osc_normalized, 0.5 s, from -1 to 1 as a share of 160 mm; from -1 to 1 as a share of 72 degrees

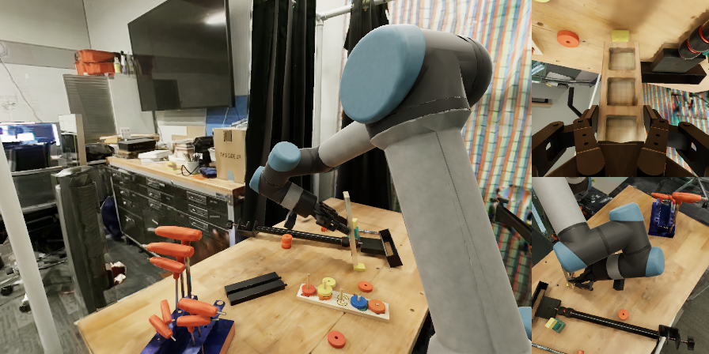R 419 -199 139, -74 -48 -47, 55 -84 0, 50. Camera 84 462 465, 68 -69 -24, -71 -70 -2

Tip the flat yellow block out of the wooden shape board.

[0.232, 0.157, -0.155, 0.289, -0.431, -0.005, 0.76]
